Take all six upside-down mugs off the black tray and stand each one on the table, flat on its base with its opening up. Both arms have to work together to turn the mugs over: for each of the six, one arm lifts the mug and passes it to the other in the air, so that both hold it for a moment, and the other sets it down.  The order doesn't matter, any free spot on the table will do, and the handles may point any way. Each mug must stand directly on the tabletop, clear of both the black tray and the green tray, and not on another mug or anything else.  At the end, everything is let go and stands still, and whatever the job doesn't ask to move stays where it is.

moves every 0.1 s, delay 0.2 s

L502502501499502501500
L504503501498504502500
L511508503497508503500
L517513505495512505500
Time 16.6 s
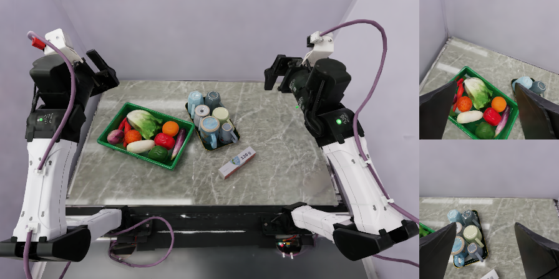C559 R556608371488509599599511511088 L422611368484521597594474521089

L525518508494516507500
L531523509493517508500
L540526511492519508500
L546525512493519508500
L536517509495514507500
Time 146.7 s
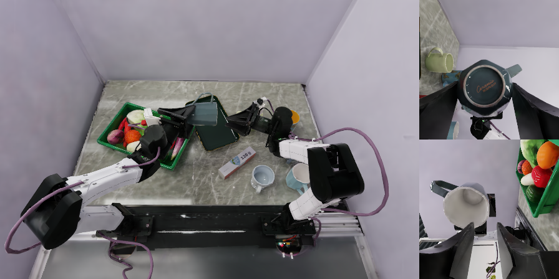C559 R521662364410502543501600497036 L489652365537502593500400502078

L500504500
L500504500
L500504500
L500504500
L500503500
hold
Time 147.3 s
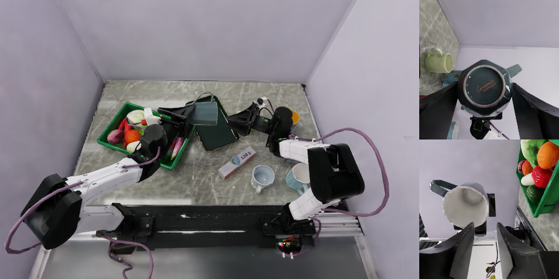C559 R521661364410502543501600498036 L489652365537503593501400502078

hold
R496501501
R491501501
R479501502
R470501505
R464501509
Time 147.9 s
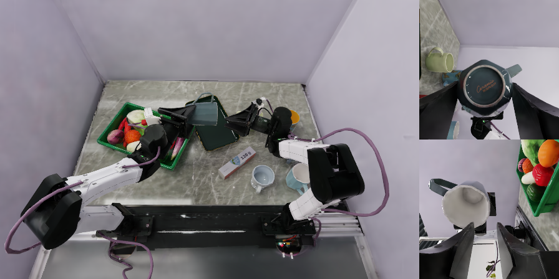C559 R519661363409502541501600497036 L489652365538503593501400503078

R462501513501504500500
R470500517501506500500
R478499518501506500500
R489498517501506500500
R495499516501505500500
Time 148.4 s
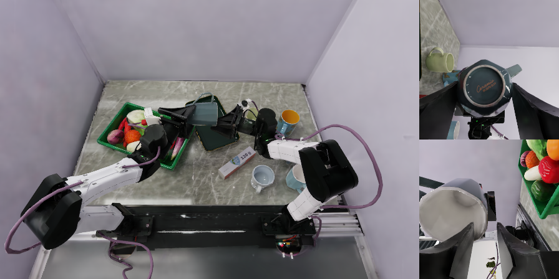C559 R505662361408503539501600497036 L490652365538503593502400503078

R498500515501504500464
R499500514501503500464
R498500513501503500475
R498498512505503500487
R499498511506503500487
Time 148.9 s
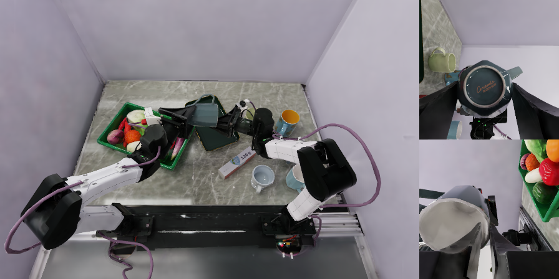C559 R504662362409504540501600493014 L490653365538503592504400502078

R500497510506503500487
R501498508506503500490 L502499499
R502497507505504500490 L502499498
R502497507505504500490 L503499498499502497490
R502498506505504499490 L503499498499502497490
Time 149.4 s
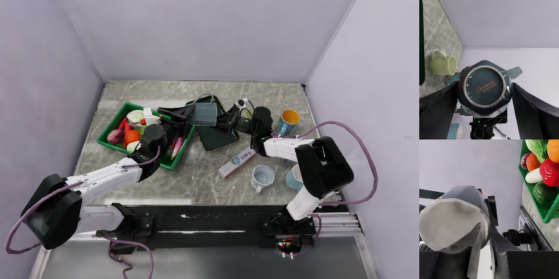C559 R503662363408503539501600493014 L489653366536503593504400502078

R503497506505503499490 L503499498499502497490
R505498505505503499490 L503499498499502497490
R506498505504503499490 L503499498499502497514
R507498505504503500490 L503499498500502498512
R509498504503503500490 L500499498500502498511
R509499497497498501495 L494504500500500504500
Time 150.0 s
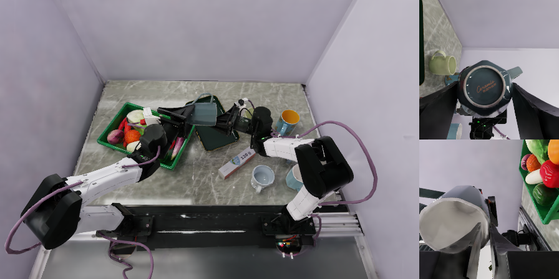C559 R504662364409502541501600497011 L489652366537503593501400502082

R516501494492496502495 L483507500501499507500
R524502492489495502495 L473508501501498508500
R532503491487495503495 L465508501501497509500
R536504487486493503495 L461512502501495510500
R534502478486490502495 L468523503498497513500
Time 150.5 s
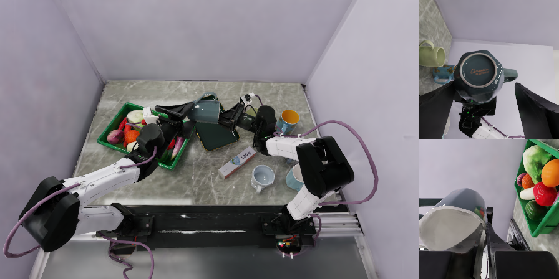C559 R511661370414499550505599510006 L486646364541497591491400501089

R530496473487487501495 L477537504494499516500
R532492471488486494495 L482542505491503521500
R535490470488486488495 L483542504490507525500
R538490470487486482495 L483541504489511529500
R538489472486486480495 L484536503490514532500
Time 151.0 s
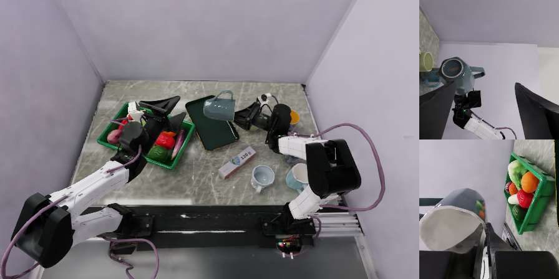C559 R525665373416507554512599506006 L479641364543492590489401496089

R538493470484486479495 L487529502492516532500
R538501465481487479495 L488529499492517532500
R539503461479488479495 L487532498491518532500
R541501461479490479495 L486536498490518531500
R541506463479492480495 L485539499489518531500
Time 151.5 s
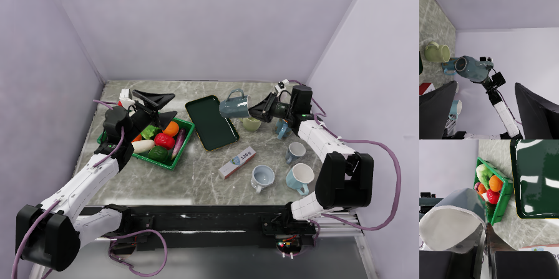C559 R543663377424535555546588508006 L473639365558503581507400499089

R538512463478493482495 L485541498489519530500
R519513461478494493495 L488541496490514525500
R513515462479496496495 L487539495490514524500
R512514467483498498495 L485538493490513523500
R509508472486499500495 L484533496492512522500
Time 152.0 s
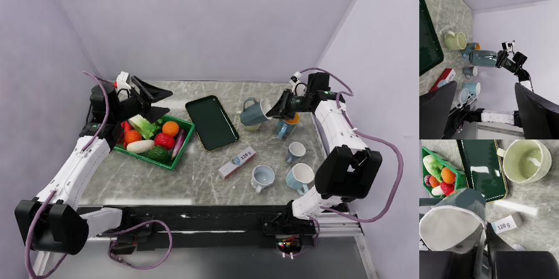C559 R563668375443566549578563506006 L470638366571518568527404498089

R512510478488501498495 L482532496492512522500
R511513480489502497495 L482533493491514522500
R506511481489503500495 L483533493491513520500
R505516482490504497495 L481532492491515521500
R505522482490504494495 L480532489491517522500
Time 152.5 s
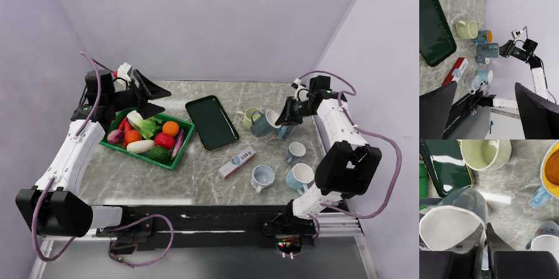C559 R576679373462581544592540506006 L467637367576532557542409495089

R502527481490505491495 L480529488490519524500
R499531481490505489495 L479528486490520524500
R490531482491505488495 L481530481489521524500
R485528484493505488495 L482531477488522523500
R483519485494506494495 L484531475488518519500
